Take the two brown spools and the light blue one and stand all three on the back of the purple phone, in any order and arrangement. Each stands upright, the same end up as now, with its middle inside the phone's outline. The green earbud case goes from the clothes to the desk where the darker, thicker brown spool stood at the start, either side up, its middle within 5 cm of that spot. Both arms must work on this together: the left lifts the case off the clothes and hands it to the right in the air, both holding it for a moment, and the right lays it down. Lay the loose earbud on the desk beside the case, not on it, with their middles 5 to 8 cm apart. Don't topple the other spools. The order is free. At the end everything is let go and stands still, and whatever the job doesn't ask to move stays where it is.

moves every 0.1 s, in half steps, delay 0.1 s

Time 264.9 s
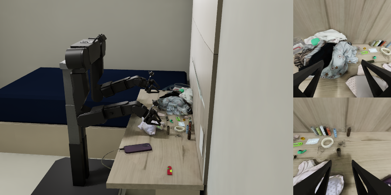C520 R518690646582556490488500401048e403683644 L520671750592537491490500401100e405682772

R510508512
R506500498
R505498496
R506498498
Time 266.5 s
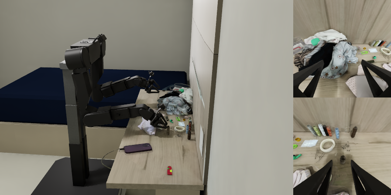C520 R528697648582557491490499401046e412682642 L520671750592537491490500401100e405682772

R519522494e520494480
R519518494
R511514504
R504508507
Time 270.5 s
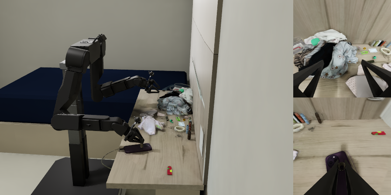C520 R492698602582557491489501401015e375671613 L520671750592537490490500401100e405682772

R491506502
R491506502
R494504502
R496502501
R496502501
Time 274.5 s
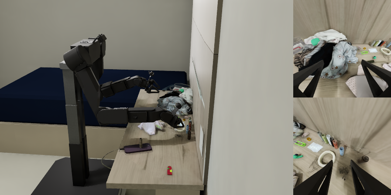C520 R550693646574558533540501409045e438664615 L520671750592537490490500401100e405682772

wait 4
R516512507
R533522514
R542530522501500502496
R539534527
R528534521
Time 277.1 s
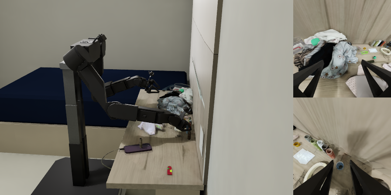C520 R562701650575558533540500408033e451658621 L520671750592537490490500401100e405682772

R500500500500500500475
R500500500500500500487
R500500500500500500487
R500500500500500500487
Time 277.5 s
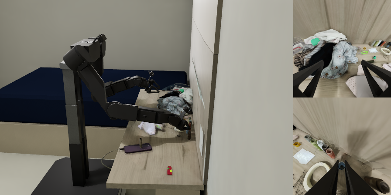C520 R562701650575558533540500408014e451659621 L520671750592537490490500401100e407682772

R496470498 L517490514498492510500
R492442499 L534480531497484518500
R464410483502506493490 L563454546496476517500
R438398458502512493490 L571454552494472521500
R405424432502518490490 L574472553492470528500
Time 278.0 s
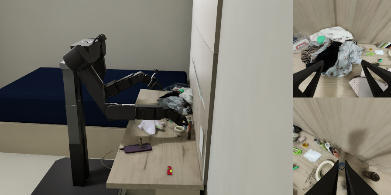C520 R557692650573561531539501408014e445662620 L526668757586551501502498400100e418681771

R394448422501522489490 L572482554493470529500
R382466424501520492490 L575492554492470531488
R384468426499520493490 L572502554492470531488
R387460420499522493490 L574514555493470532481
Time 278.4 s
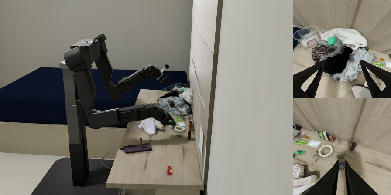C520 R536687636577560520524501403014e422671614 L539664768572568516525496403090e440676768

R387460423499520493490 L571522558493470535488
R384464423499520493490 L560524549493476529487
R383466421498522494490 L547522546497480524494
R383468421499522496490 L522518531500488516500
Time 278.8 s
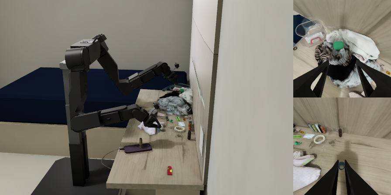C520 R513684621580559508509501400014e399673610 L552667777554581524542498409070e457668766

R385466424499520496490 L509510516501496507500e514492488
R388476425496520495490 L501502510e503502485
R392484429496520495490
R424520452499512498490 L505500490
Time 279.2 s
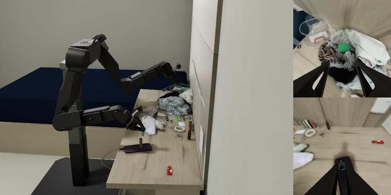C520 R491683606580559495494500400014e377670610 L553669782548584526546501411068e460666766

R456546470499506498490 L506498492
R481564484 L505498496
R485580486 L502500496e502502477
R486568493 Le500502476
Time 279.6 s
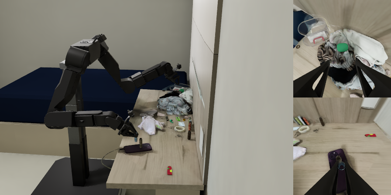C520 R484690601582556491490500401014e367668611 L554669781548583526546502411068e461665765

R490548498 L500502494
R496526501 L500498503
R497522500 L501498507
R496514501 L500498506
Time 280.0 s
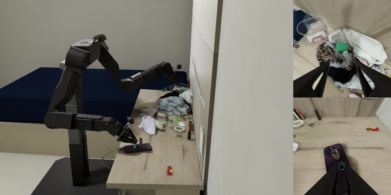C520 R483697600581557491489500401014e366668612 L554669780548584526546501411068e461666762

R497506500 L500498506e502502480
L498500504e500502482
L501500492
L500500494
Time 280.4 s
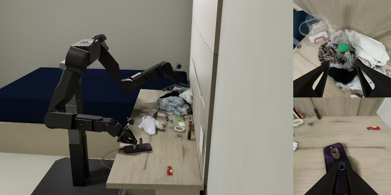C520 R482698600581558491489500401014e366668612 L553669782548584527547501412068e461666761

L500500494
L499500496
hold
hold
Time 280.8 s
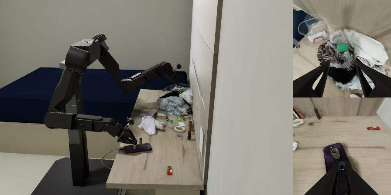C520 R482698600581558491489500401014e366668612 L553669781548584526546501411068e461666761

hold
hold
R497500500500500500527
R497500500500500500527
R498500501500500500522
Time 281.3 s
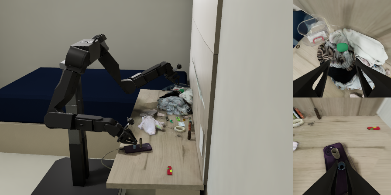C520 R482699600581558491489500401027e366668612 L554669781548584526546501411068e461666760

hold
R503496500
R503496500
R503496500
R503470500 L515510511493496511500
R503442500 L531520521487494522500
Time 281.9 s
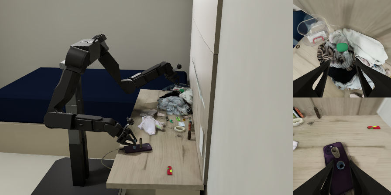C520 R482699600580559491489500401039e366668612 L554669781547584525546501411068e463665761

R534414515498498494500 L546524532484492527500
R563402525498500491500 L542528546485490529500
R603420541499498490500 L525542542493492522500e538458517
R623448558498496491500 L515552530498496513500e518480506
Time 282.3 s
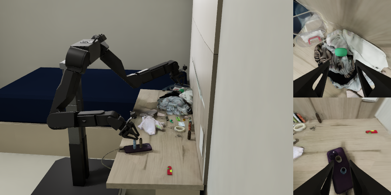C520 R488688602579560489487500401039e373670612 L562672784534592519550499413068e472656763

R625482566502496496500 L507556515497498505500
R623504563 L505556509498500507500
R619516556 L502532509
R619522556 L501514507
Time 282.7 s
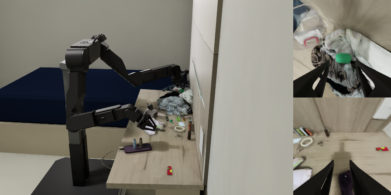C520 R512682613582557490488499401039e397676616 L564681787530593519550501414068e474654763

R618530557503498503505 L502498511
R616536556503498503505 L502496511
R611540553503500503505 L500498513
R605544549 L500498513
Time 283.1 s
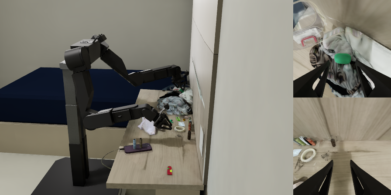C520 R535686624582556490489500401043e418676623 L564682786529594518550501413068e474654763

R581540539 L499498514e502498493
R559532529500498506500 L499498511e502500490
R528520511
R508512503 L502502490
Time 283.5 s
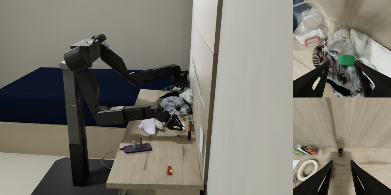C520 R549691631582557491489500401045e432673628 L563682789529594519552501415068e475654763

L501502492
L499502493
L499502493
L500502494
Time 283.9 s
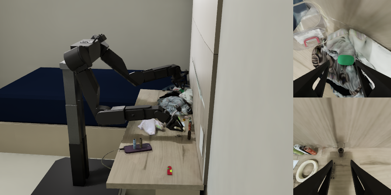C520 R550692631581558491489500401045e433673629 L564682788529594518552501414068e475654763

hold
hold
hold
hold
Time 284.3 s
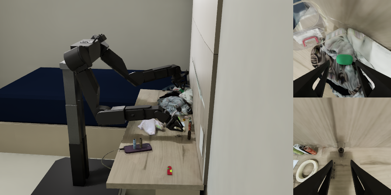C520 R550693631581558491489500401045e434672629 L564682788529594518551501414068e475654762

hold
R519510497 L502506499
R536522496 L505512496500498500500
R543530498 L505520496
R539536503 L505524496
R528534505 L504524499
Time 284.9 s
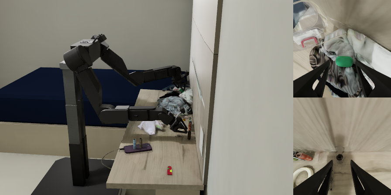C520 R557695629582556490489499401045e439670629 L565684788530593519552501414068e475653762

R518530503 L504522502
R515524503 L502512506
R518520503 L501504507
R512512505 L499500508
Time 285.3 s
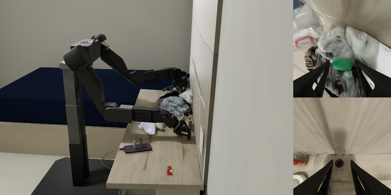C520 R561700629581557490489499401045e444667629 L566687787529594519551501414068e475653762

R504506505 L499500508
R500504506 L499500508
R498504507 L499500508
R498504504 L499500508
